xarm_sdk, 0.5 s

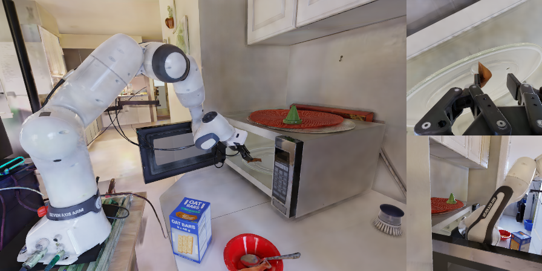R 657 359 111, 65 29 -70, -1 93 38, 44. Camera 301 -510 491, 13 95 -27, 99 -15 -4
arm.set_servo_cartesian([656.7, 358.9, 111.5, 151.7, 37.3, 162.6])
arm.set_gripper_position(426)

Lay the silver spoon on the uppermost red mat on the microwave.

arm.set_servo_cartesian([531.4, 269.6, 160.5, 159.0, 28.1, 164.5])
